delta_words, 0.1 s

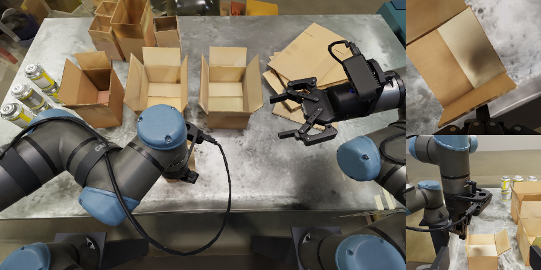R 160 401 232, -94 34 -7, -7 0 100, 87. L -69 595 149, -1 100 0, 91 1 -42, 0. Camera 749, 0 90 43, 100 -1 0

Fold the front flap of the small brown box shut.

R right 0 tipaway 0 open 1 L left 1 down 4 away 13 tipaway 0 close 1
